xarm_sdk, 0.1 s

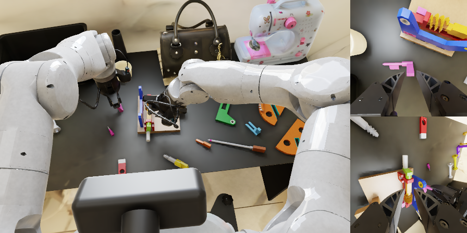R 477 8 93, 16 48 -86, 6 87 50, 22. L 546 149 60, 0 -3 -100, -94 -35 1, 37. Camera 0 -27 856, 51 -4 -86, -7 -100 0
right.set_servo_cartesian([476.6, 8.4, 92.8, 150.1, 6.5, 172.2])
right.set_gripper_position(208)
left.set_servo_cartesian([546.2, 148.7, 59.7, 179.4, -1.4, -69.6])
left.set_gripper_position(350)

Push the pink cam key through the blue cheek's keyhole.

right.set_servo_cartesian([476.5, 8.4, 92.6, 150.0, 6.5, 172.1])
right.set_gripper_position(204)
left.set_servo_cartesian([546.0, 147.8, 53.7, 179.6, -1.5, -69.9])
left.set_gripper_position(359)
